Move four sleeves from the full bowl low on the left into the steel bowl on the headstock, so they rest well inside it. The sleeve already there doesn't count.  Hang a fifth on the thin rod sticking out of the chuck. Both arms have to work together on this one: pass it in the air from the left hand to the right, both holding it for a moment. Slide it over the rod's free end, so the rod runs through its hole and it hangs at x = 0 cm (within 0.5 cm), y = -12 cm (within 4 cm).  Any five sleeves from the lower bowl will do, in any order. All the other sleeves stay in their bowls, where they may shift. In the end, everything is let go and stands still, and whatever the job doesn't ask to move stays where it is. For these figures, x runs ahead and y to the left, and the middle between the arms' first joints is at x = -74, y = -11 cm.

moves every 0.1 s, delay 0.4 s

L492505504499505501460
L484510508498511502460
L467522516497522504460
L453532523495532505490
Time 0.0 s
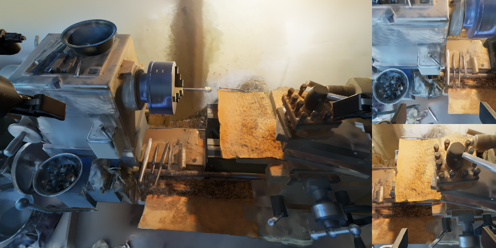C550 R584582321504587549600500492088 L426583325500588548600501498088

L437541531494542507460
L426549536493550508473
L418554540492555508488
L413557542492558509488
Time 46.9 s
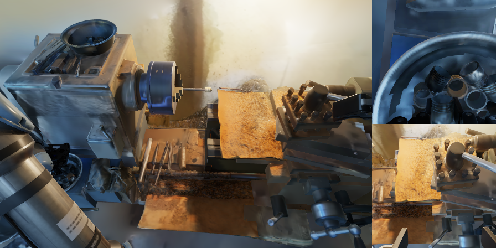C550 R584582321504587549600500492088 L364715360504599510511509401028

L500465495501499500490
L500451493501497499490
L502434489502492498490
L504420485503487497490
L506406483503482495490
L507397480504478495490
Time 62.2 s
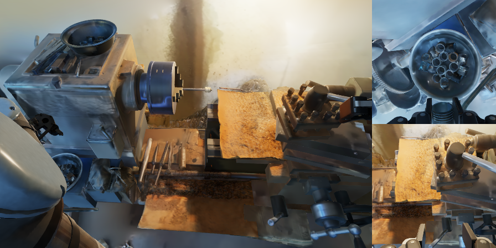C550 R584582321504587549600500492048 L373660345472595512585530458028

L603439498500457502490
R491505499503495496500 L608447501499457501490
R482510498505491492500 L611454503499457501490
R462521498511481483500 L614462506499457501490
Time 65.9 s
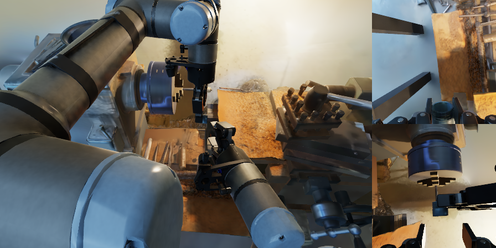C550 R518619345473531591506406534048 L509625357498594466518534592028

R492512533500496500500
R492511530
R494508521
R496505514
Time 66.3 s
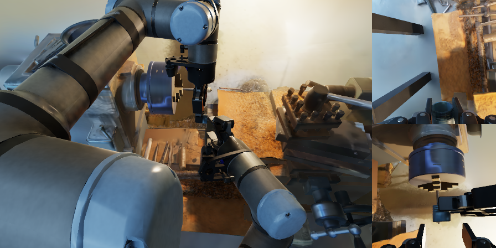C550 R516622353467531589504406534048 L509625357498594466518534592028

R497503508
R498502504
R499501502
hold
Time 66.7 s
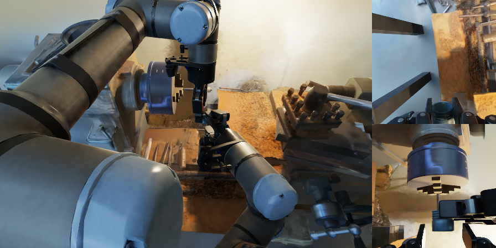C550 R515624358466531589503406535048 L509625357498594466518534592028

hold
hold
hold
R500500500500500500460
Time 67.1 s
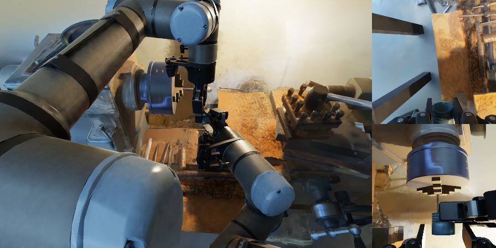C550 R514625359466531589503406535048 L509625357498594466518534592028

R500500500500500500460
R500500500500500500460
hold
R500500500500500500465
R500500500500500500471
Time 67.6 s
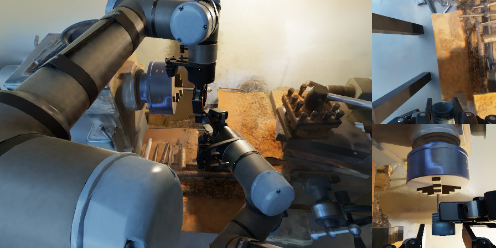C550 R514625360466531589503406534048 L509625357498594466518534592028

R500500500500500500472
R500500500500500500472
L499500499500500500514
L499500499500500500508
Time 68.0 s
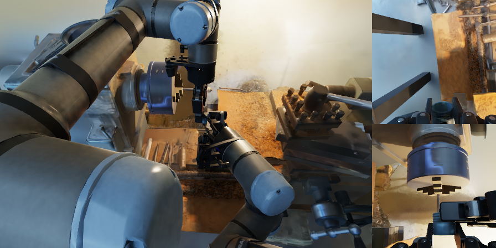C550 R514625360466532588503406535029 L509625357498594466518534592028

L499500499500500500508
L498500500500500500508
L489498500500500500508
L480496502
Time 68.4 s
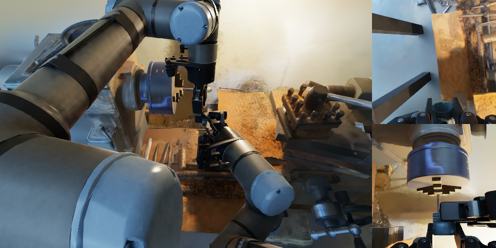C550 R514625360466532588503406535029 L509625357498594466518534592028

R506503508 L463493500
R511506516 L449492498
R523513533 L432493490
R534520547499499500490 L419495482
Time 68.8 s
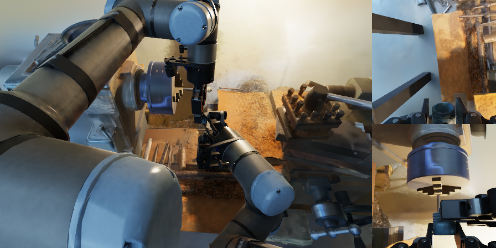C550 R514625360466532588503406535029 L507625357498594466518534592036

R545526563 L408497475
R552531574499498500490 L401498470
R551533580499497500490 L402499468
R548533584499497500490 L404500468
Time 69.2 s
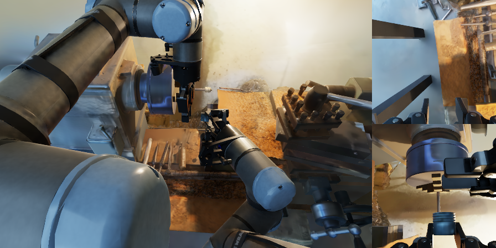C550 R518627365466532588503406535029 L494623356498594466518534592036

R538532585498497500490 L414501471
R529531585498498500490 L424501474
R518528579 L440501479
R510525573499498500490 L453500484
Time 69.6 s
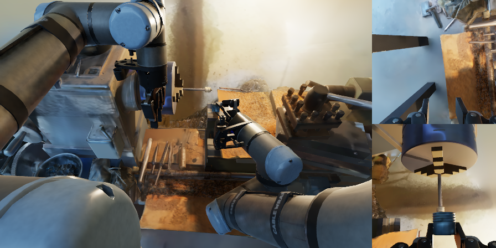C550 R529634382464532588502407535029 L471622349498594466518534592036

R505520560 L469500490
R501516548 L481500494
R500511532 L490500497
R499507520 L495500499
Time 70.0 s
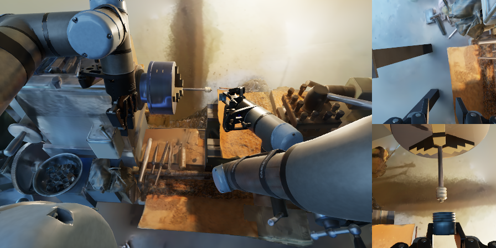C550 R535640402463534587502407537029 L454622343498594466518534592036

R499504511 L497500500
R500503505
R500502502
hold
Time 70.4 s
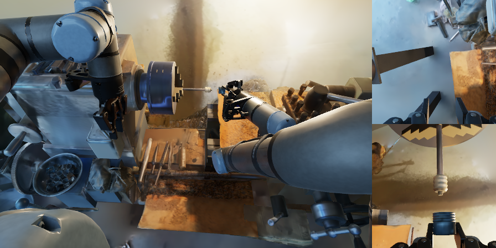C550 R535644413462534586501407537029 L449622341498594466518534592036

hold
hold
hold
hold
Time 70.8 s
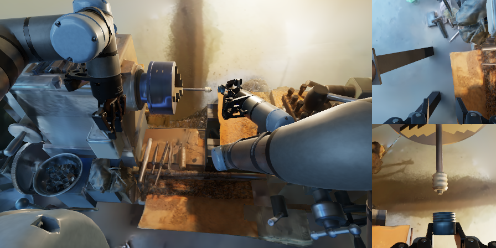C550 R535644414462534586501407537029 L449622341498594466518533593036

hold
R496500500
R492501500
R488501500500500501490
R485501499
R483501499
R486501499
R486501500
R486501500
R485500501
R486500501
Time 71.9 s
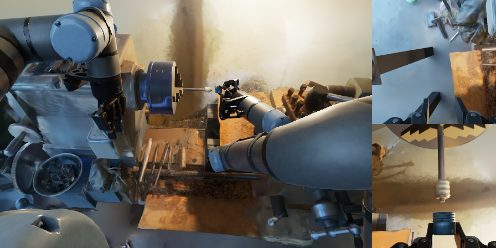C550 R532645414462534586502407537029 L449622341498594466518533593036

R485499501
R484499501
R484499501
R484500501
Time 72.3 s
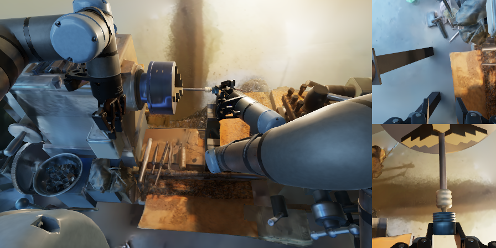C550 R529645414462534586502407537029 L449622341498594466518533592036

R485500501
R484500501
R484500501
R484500501
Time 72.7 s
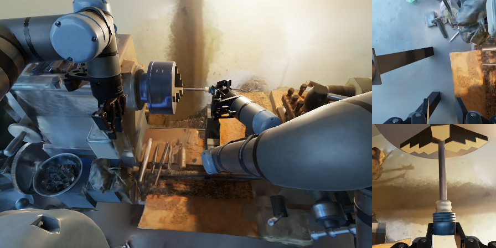C550 R525645414462534586502407537029 L449622341498594466518533592036

R487500501
R488499501
R489499500
R489499500
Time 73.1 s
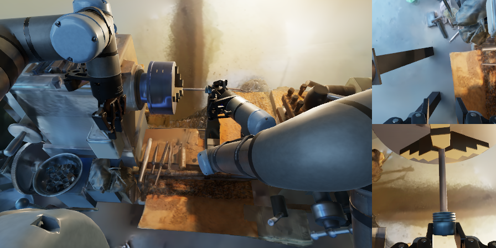C550 R521645415462534586502407537029 L449622341498594466518533592036

R489500500
R490500501
R491500501
R492500501
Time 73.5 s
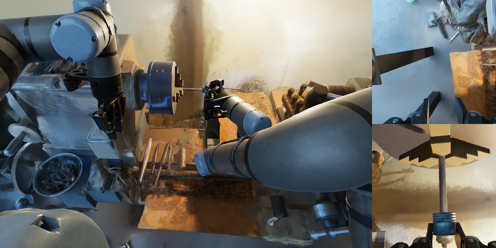C550 R519645415462534586502407537029 L449622341498594466518533592036

R492500501
R494499500
R494500500
R495500500
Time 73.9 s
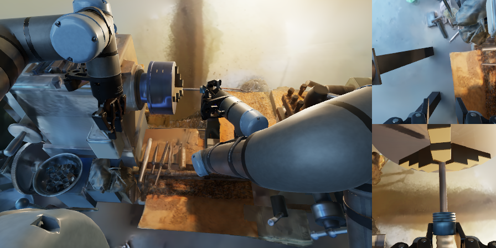C550 R517645415462534586502407537029 L449622341498594466518533592036

R495501500
R495501500
R495501500
R495501500
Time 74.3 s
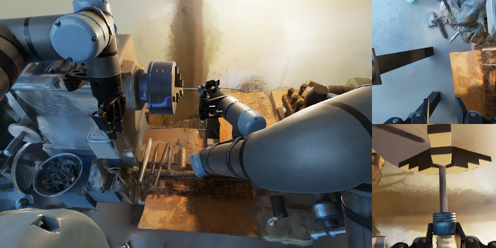C550 R516645415462534586502407537029 L449622341498594466518533592036

R495501501
R495501501
R495501501
R495501500
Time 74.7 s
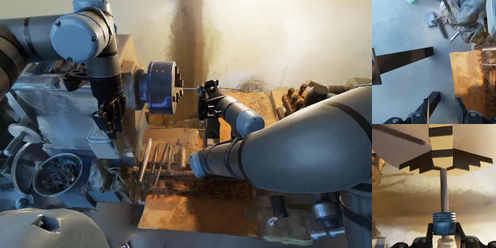C550 R515645415462534586502407537029 L449622341498594466518533592036

R495501500
R496500500
R497500500
hold
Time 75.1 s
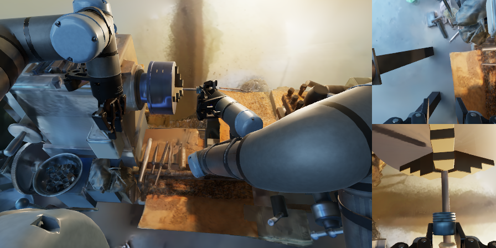C550 R514646415462534586502407537029 L449622341498594466518533592036

hold
hold
R499499500500500500527
R500499500500500500527
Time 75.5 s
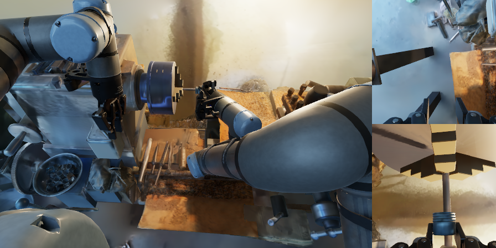C550 R513646415462534586502407537029 L449622341498594466518533592036

R500499500500500500527
R501499499500500500527
R504496492500500500522
R507493484500500500505
R513487471
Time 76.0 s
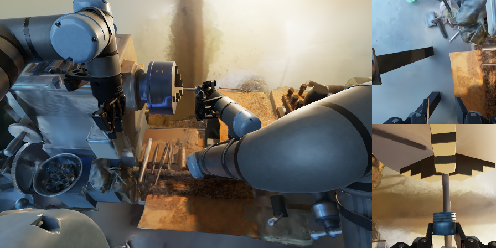C550 R513646415462534586502407537033 L449622341498594466518533592036

R517481461
R520474451
R521468444
R520466444
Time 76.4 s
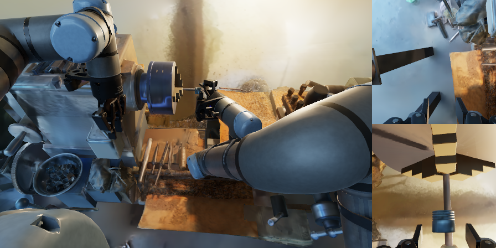C550 R514645413462534586502407537056 L449622341498594466518533592036

R519465446
R516470455
R513476463
R509484475
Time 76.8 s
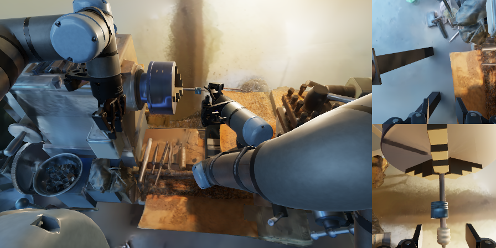C550 R518639401462534586502407537056 L449622341498594466518533592036

R506490484
R503494491
R502497495
R501498498
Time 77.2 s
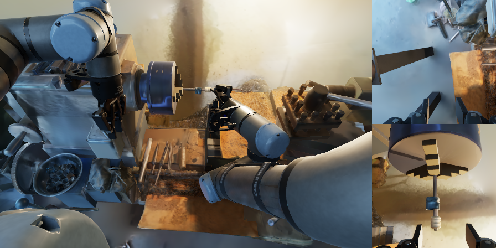C550 R522632390462534586502407537056 L449622341498594466518533592036

hold
hold
hold
hold
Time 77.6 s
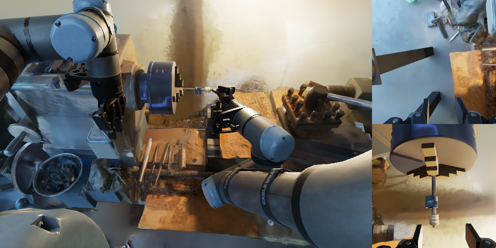C550 R523631389462534586502407537056 L449622341498594466518533592036

hold
hold
hold
hold
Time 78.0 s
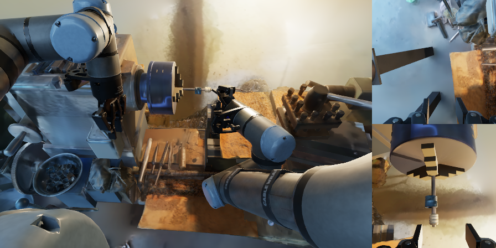C550 R523631389462534586502407537056 L449622341498594466518533592036

hold
hold
hold
hold
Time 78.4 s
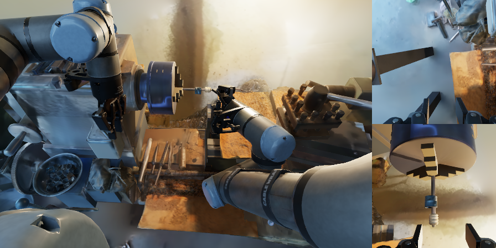C550 R523631389462533586502407537056 L449622341498594466518533592036

hold
hold
hold
hold
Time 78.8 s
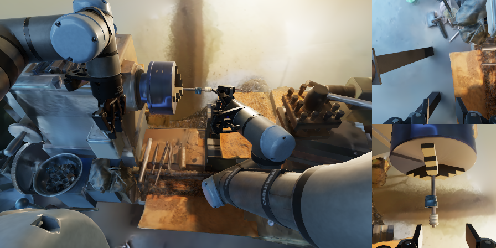C550 R523631389462534586502407537056 L449622341498594466518533592036

done
